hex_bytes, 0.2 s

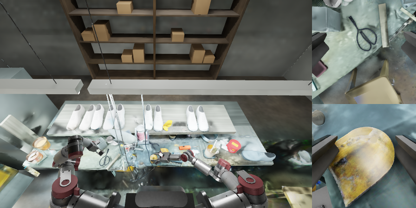R -15 1266 478, -71 66 25, 42 11 90, 64. L -434 991 440, 2 96 27, 75 17 -64, 82. Camera 1292, 1 73 68, 100 -1 0

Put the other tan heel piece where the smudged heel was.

88A7F375480A7D77DD00F800800800800800800016
